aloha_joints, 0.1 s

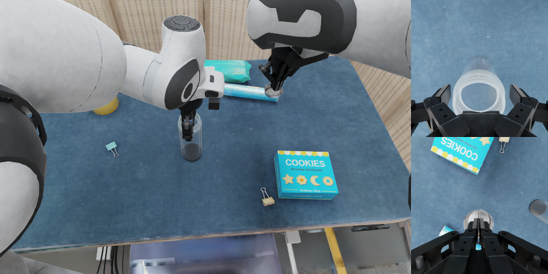R joints -1 -3 10 -123 1 121 118, 520 -167 271, -1 0 -100, -43 90 0, 2. L joints -11 0 -12 -138 0 138 22, 451 63 163, 0 0 -100, -100 0 0, 85. Camera -1 4 800, 55 2 -84, 4 -100 0
[-0.187, 0.002, -0.204, -2.411, -0.001, 2.414, 0.392, 1.00, -0.019, -0.045, 0.174, -2.154, 0.011, 2.105, 2.062, 0.03]

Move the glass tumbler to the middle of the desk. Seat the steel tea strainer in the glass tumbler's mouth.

[-0.188, -0.047, -0.204, -2.389, -0.015, 2.344, 0.402, 1.00, -0.019, -0.045, 0.174, -2.154, 0.011, 2.105, 2.062, 0.00]
